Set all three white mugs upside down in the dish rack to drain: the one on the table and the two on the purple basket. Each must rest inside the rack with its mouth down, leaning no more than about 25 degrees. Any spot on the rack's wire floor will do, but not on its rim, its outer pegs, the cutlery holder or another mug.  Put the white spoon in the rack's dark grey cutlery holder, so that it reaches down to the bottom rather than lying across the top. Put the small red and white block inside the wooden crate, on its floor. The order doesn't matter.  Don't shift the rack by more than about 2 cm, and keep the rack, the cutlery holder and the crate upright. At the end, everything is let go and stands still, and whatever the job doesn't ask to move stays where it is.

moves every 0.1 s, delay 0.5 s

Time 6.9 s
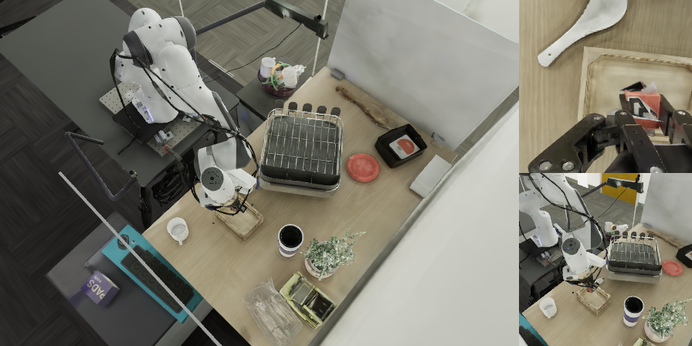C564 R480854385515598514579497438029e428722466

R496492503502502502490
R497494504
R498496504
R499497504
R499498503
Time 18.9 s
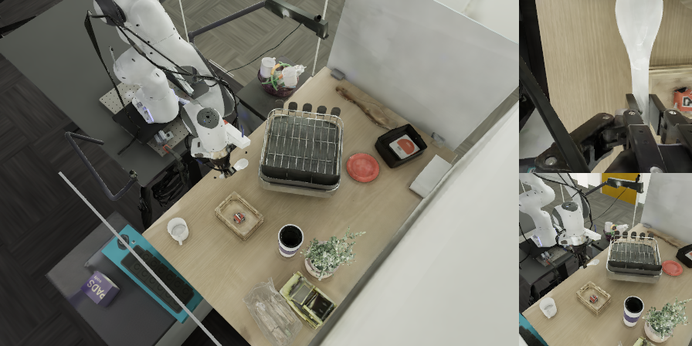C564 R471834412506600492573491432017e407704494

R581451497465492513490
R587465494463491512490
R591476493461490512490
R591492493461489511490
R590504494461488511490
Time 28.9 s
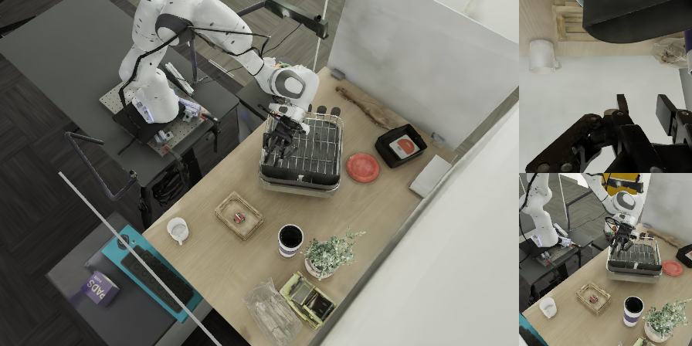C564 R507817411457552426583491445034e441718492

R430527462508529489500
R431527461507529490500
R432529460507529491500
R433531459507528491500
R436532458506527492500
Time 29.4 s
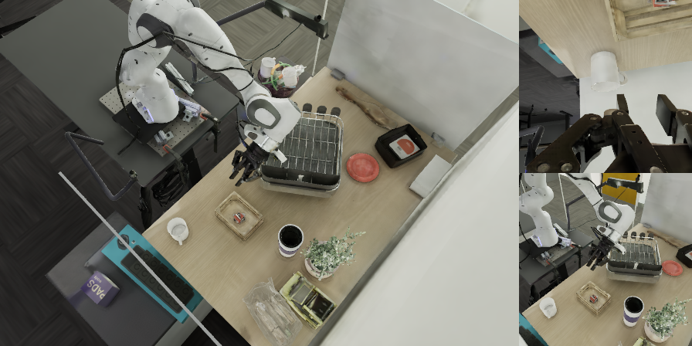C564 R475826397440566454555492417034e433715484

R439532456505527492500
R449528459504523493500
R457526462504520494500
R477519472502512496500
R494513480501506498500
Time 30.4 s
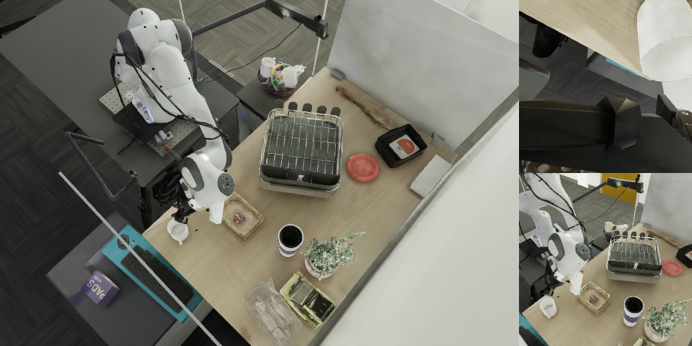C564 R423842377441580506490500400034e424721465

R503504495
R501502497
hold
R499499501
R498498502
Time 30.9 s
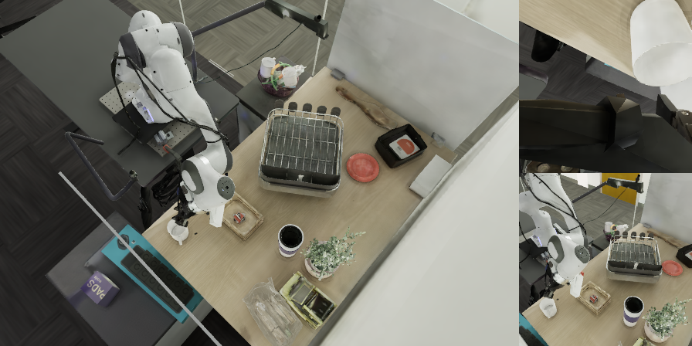C564 R424843375441581506489500401034e425722463

R498497502
R498497502
R498497502
R498498502
R499498502
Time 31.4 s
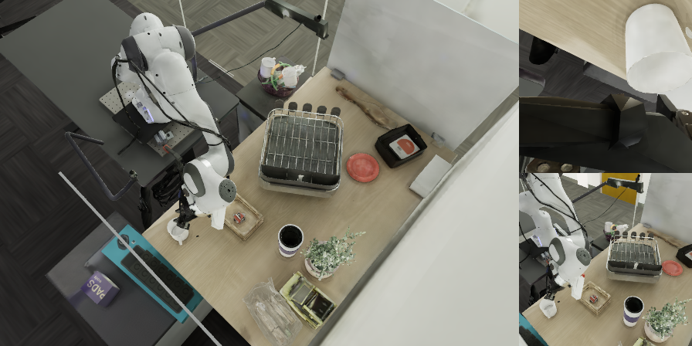C564 R425845373441581506490500401034e426724462

R499498501
R499498501
R499498501
R499498501
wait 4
R499501502
R500501502
hold
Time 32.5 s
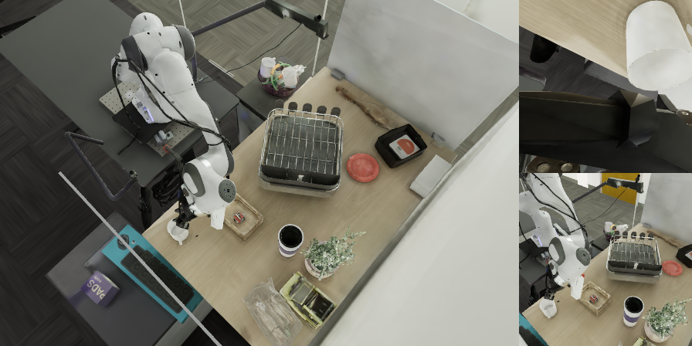C564 R424844373441581506490500401034e426724462

hold
hold
hold
hold
R499508501
R497516503
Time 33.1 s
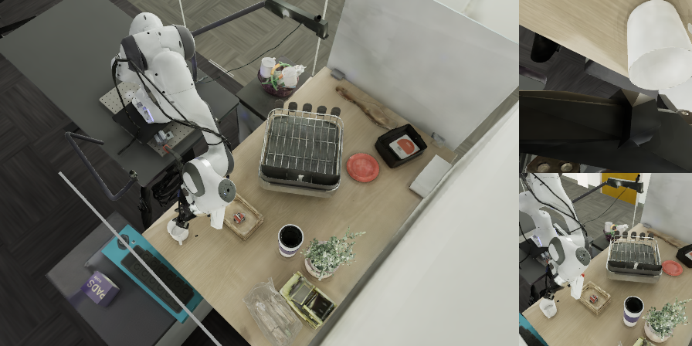C564 R424844374441581507489500401034e426724462

R496525503
R497532502
R498535498
R498536495
R499532493
R499528492497501500500
R500521491497501500500
R501515491497501499500
R501511490497501499500
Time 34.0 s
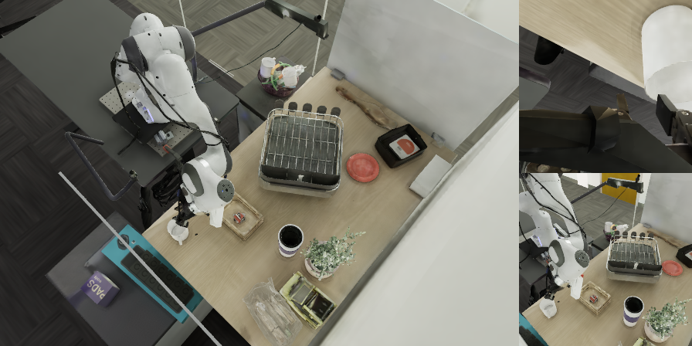C564 R423850377441580508490503400034e426724461

R501509491497501499500
R501508491497501500466
R501508491497501500466
R501508492498501500470
R501506494498501500480
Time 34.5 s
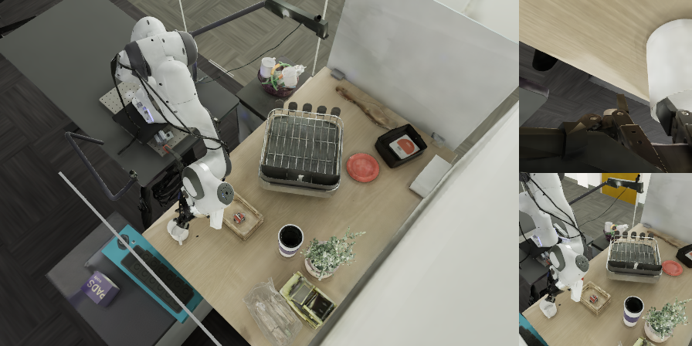C564 R422856378441580508491503400034e428727459

R501504495499500501489
R501503497499500501494
R501503498500500501494
R501503499500500501494
R500503500
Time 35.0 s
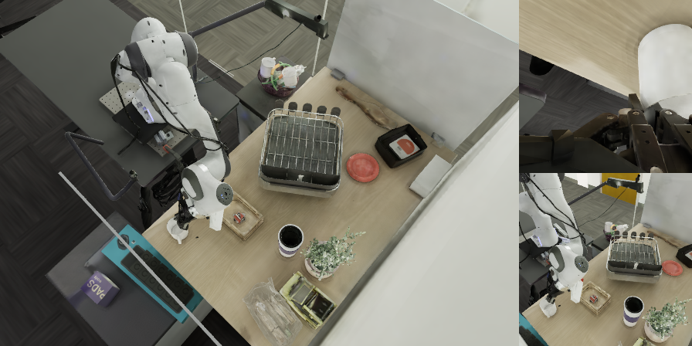C564 R422858376442581507490501401009e428728459

R500503501
R500503501
R500503501
R501494504502499500494
R502486506504499498494
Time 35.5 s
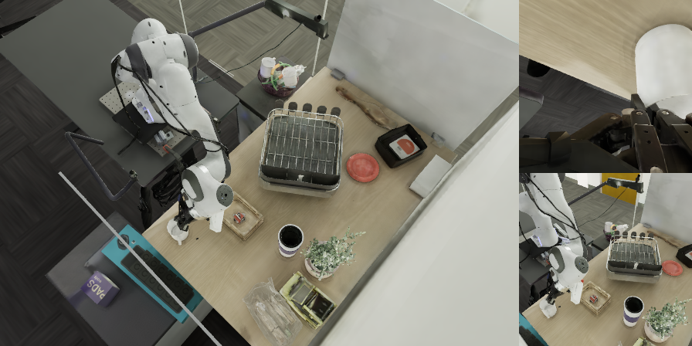C564 R422858375442581506489500401006e428728458

R505474516511497494494
R508462526517495490494
R511453541526492484494
R515449553533490479494
R518454560537488474494
R519462563538487471494
R521476563538486469494
R522487563538486468494
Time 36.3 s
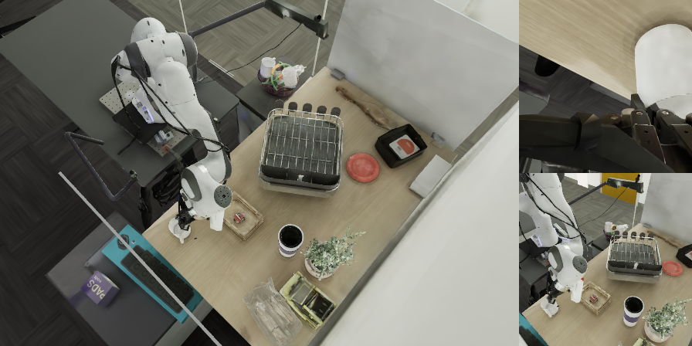C564 R424855377446584512491509401006e427727459

R525500560536486468494
R526509556535486468494
R525516548531488471494
R524520541527490474494
R517511526519493482494
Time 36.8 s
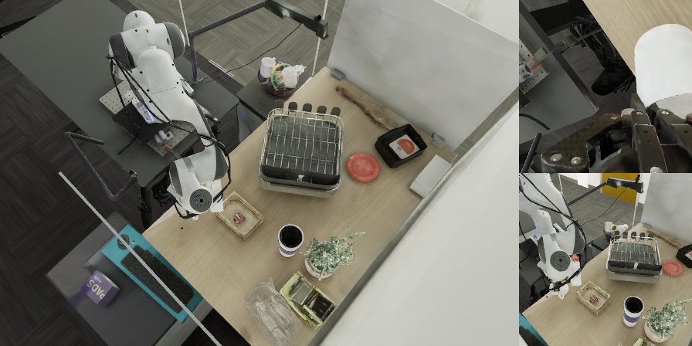C564 R432845396473586544513548413006e418721461

R511501515512495489494
R507491508507496494494
R505484506504497496494
R504482506504498496494
R502483507504498497494
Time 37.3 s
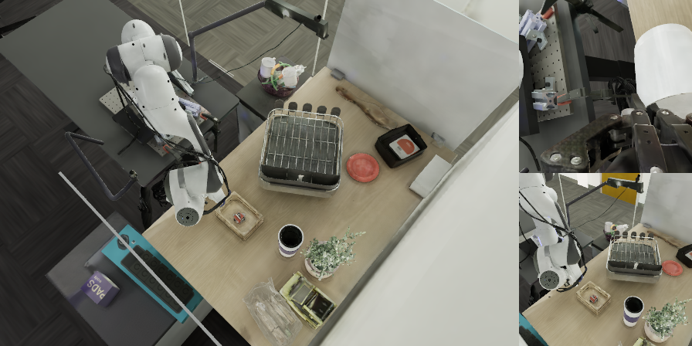C564 R441853413495571570544564437006e416726454

R501486506503499498494
R500490505
R500494504
R499497503
R499499503
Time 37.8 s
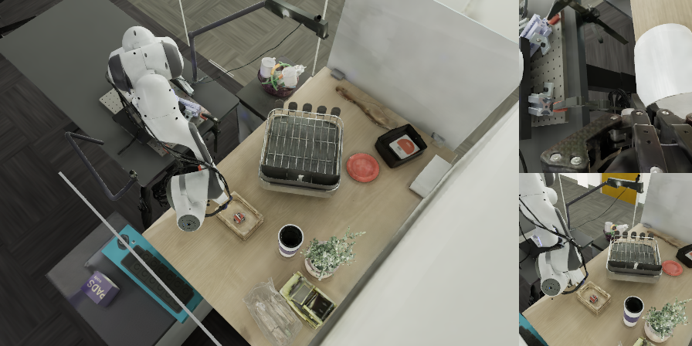C564 R443854415497567574550565443006e417730450

R499501503
R499501503
R499501502
hold
hold
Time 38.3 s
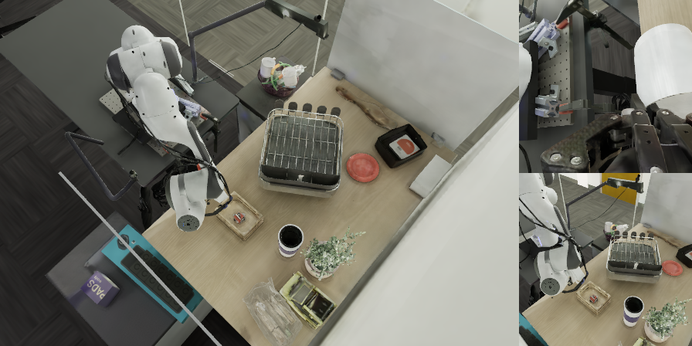C564 R444851415498566575552565444006e416730451

hold
R500501498
R500502498
R500502499
R500502499
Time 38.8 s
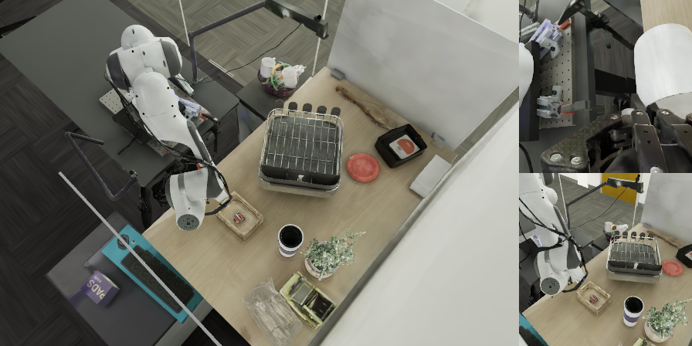C564 R443851416498565576551566445006e416729451

R500502499
R500502499
R500502499
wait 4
R500507499499500500494
R499513497499501499494
R499517498
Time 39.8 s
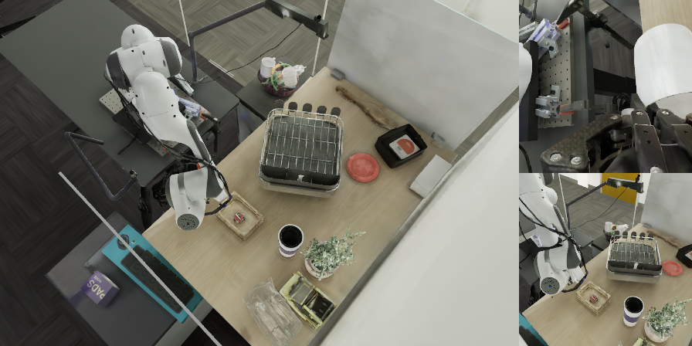C564 R443851416498566575551565444006e416729451

R499519498
R499516498
R499512498
R497514493500500499514
R495516489500500499513
R493519485501500499517
R493522483501500500508
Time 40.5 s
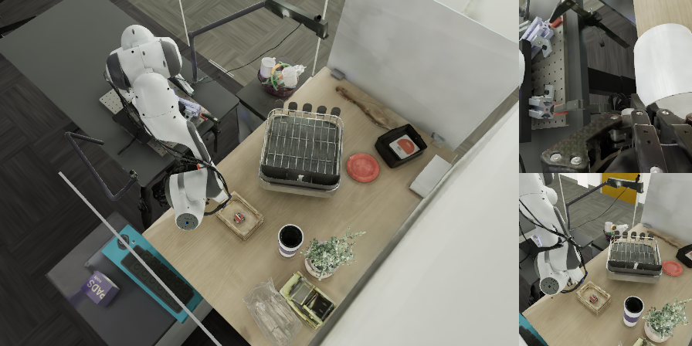C564 R443855416499567574551564442006e416729451

R495519485501499500509
R498515488
R500510491
R500507492
R500506493
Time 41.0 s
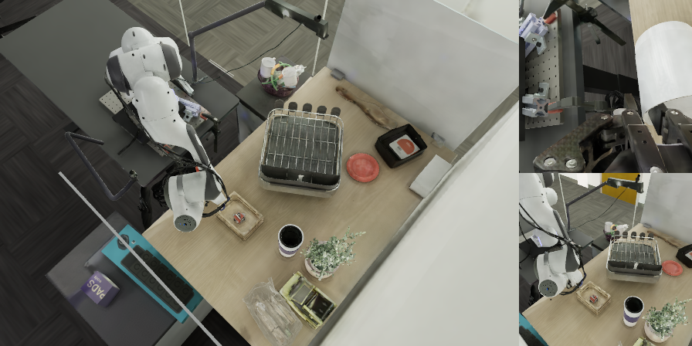C564 R442858415500568574551563442022e416731449

R499505495
R498504498
R498502500
R498499501
R498497502
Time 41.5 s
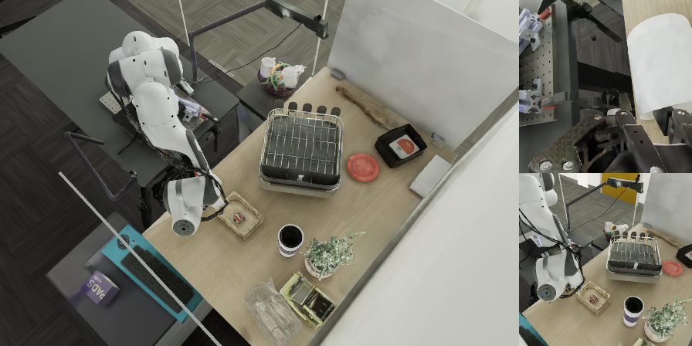C564 R441861412500568573551563441028e416734447

R497494495
R495492489
R492487479499497500500
R491484472498494499500
R493476473494485497540
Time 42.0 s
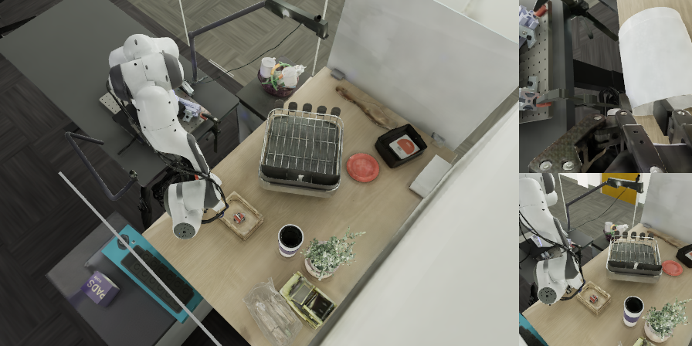C564 R441863411500567574551563442028e416736445

R496471476491477496540
R502467489488465494540
R508461502486457493540
R515464515486451492539
R517469525486448492530
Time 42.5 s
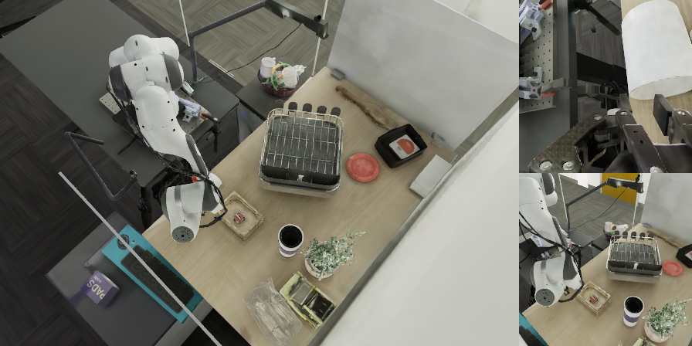C564 R439859405497568573554562444030e416736446

R517479534488445493521
R515487540490444493512
R514494544493443495500
R513498546495442496500
R512502546497442499500
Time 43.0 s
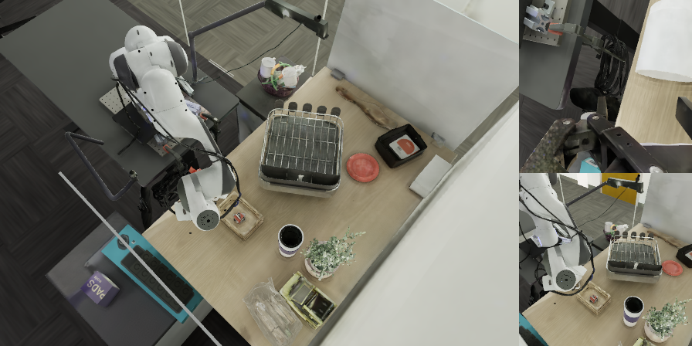C564 R440848399471578555579552469072e420729453

R513504545499441500500
R512506544500441503500
R513508542501441505500
R512509540502441508500
R511511538503441510500
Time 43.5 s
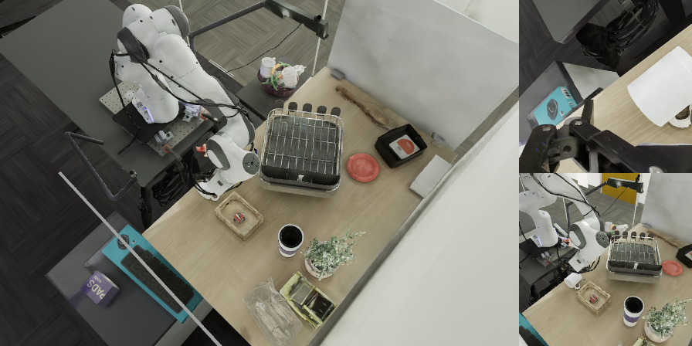C564 R449845410446582518583549527089e423717471

R509512533505442513500
R508513529506443516500
R505514522506444520500
R503515517506445524500
R500518509506448528500
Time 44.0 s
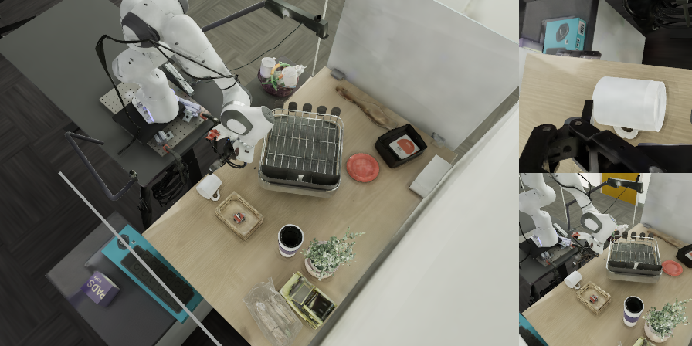C564 R456848424440576475536554576089e425712483

R498521502505451532500
R496520496504459531500
R495518492502466529500
R497513495502478519500
R498508499501488510500
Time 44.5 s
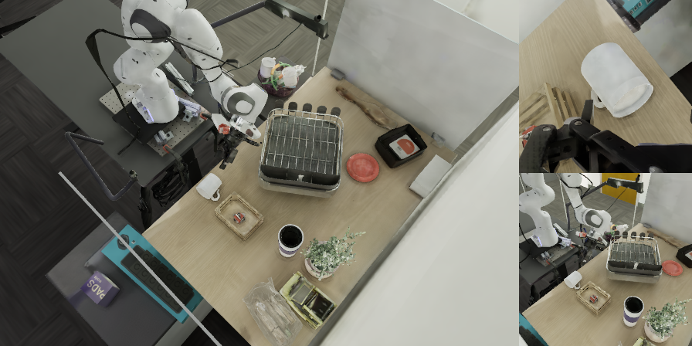C564 R459853430452563438462548579089e428712488

R499503503501494504500
R501500504501497501500
R501499504
R501499504
R500499504
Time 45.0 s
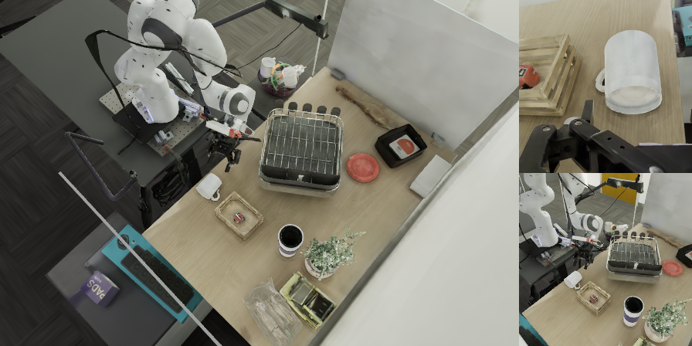C564 R458860427464551422418523553089e434716486

R500499503
R499499503
R499499503
R499499502
R500499502
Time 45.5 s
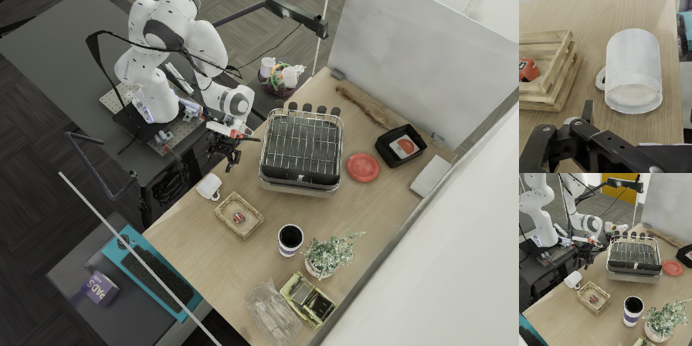C564 R458860427465550421416521550089e435716485

hold
hold
hold
hold
hold
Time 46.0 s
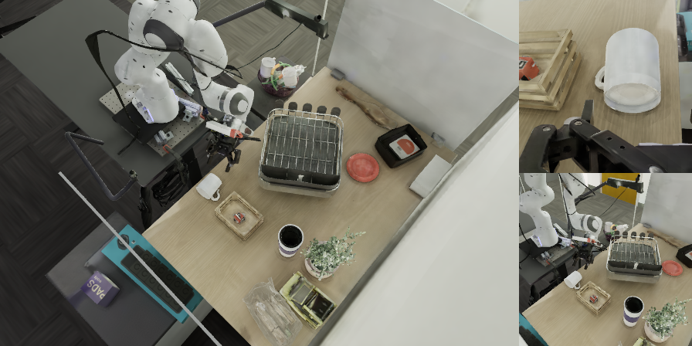C564 R458860427465550421416520550089e435716485

hold
hold
R498505493500502500500
R495509486500505500500
R493515477500507500500
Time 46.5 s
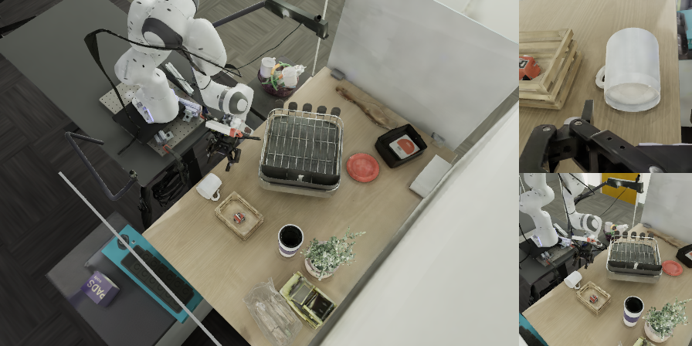C564 R458860428466551421416521549089e435716486

R492520471500509500500
R492524471500507501500
R493526473500506501500
R494525478500504501500
R496523482
R498519488
R500515492
R501512495
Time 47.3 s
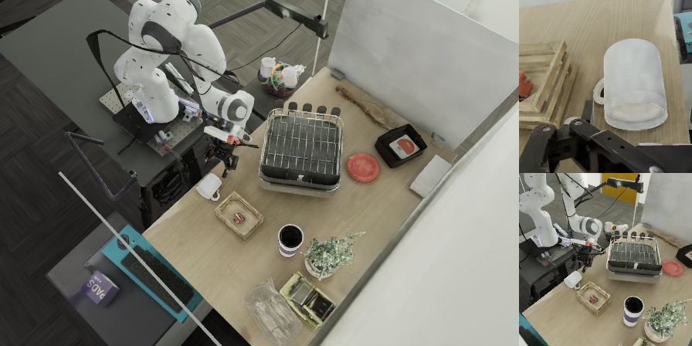C564 R455861421461550423419521555089e435717482

R502510496
R501510496500501499460
R501510497500501499460
R500509497500501499460
R500507497500501500460
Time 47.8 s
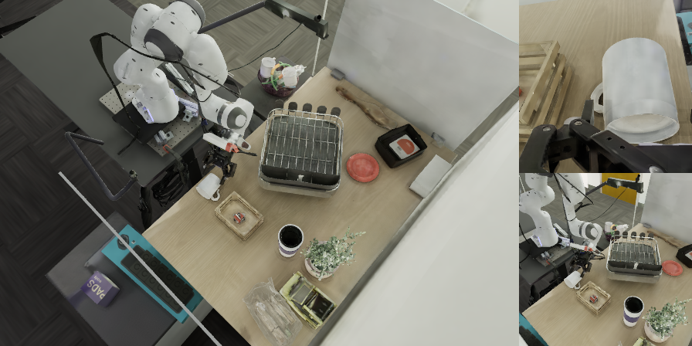C564 R453865417459550424420520556089e438721478

R500504498500501500460
R499504500501501500460
R499505501501500500460
R499505501
R499505502
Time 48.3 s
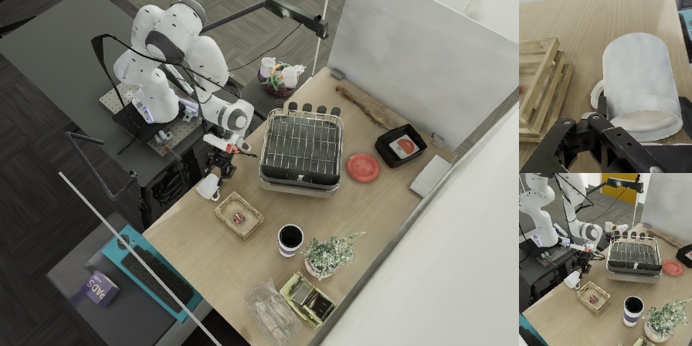C564 R453866416459550424420521556067e438722478

R499505502
R499504502
R501494504501501499490
R504484506501501497490
R513466514501502490490
R521448522501503484490
R533431533500505476490
R539420542500507471490
R544417547500508467490
R547419548500509465490
R550425547501511464490
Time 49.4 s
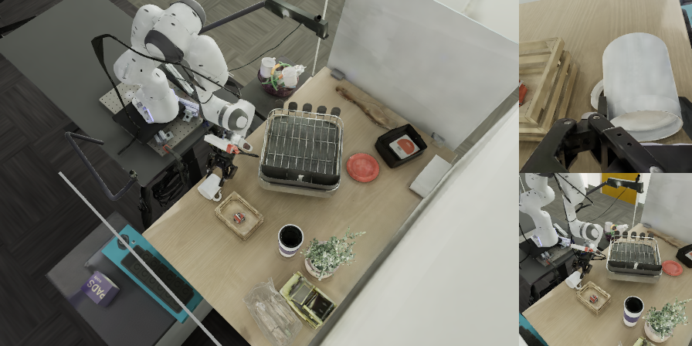C564 R456865416461553425422524558066e436720479

R552431545502513463490
R556440543504515462490
R562445541507517461490
R566456539510520459490
R569464537513523456490
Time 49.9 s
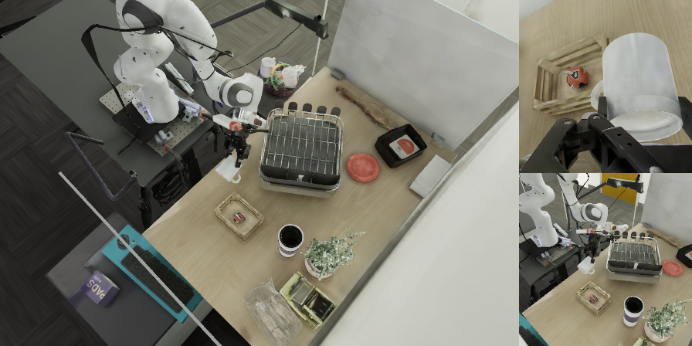C564 R477842427477566428443551565066e421707494

R566480531516527455490
R561493526519530455490
R549511515521532458490
R539526504523533461490
R523538489522533466490
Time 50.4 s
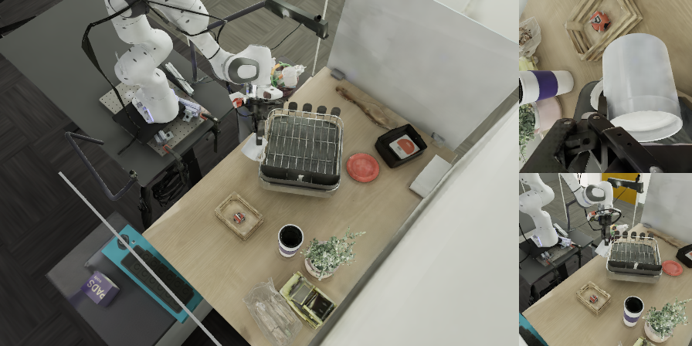C564 R503823439500576435490565575066e411703504

R511545481521532470490
R501544479519527477490
R496540480516523481490
R498525488510515488490
R502511495505508494490
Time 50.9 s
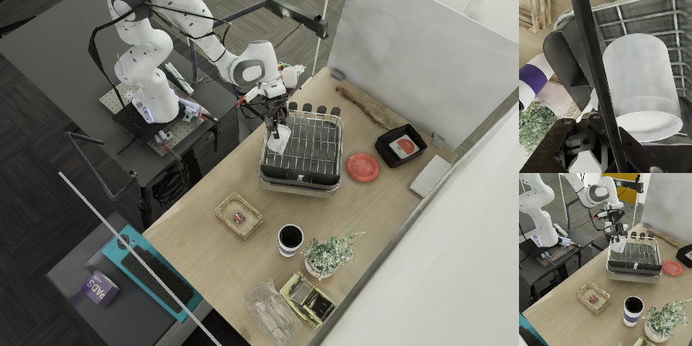C564 R523822445525581447552535578066e414704501

R506500501502503497490
R507494504
R505494504
R503495504
R502496505
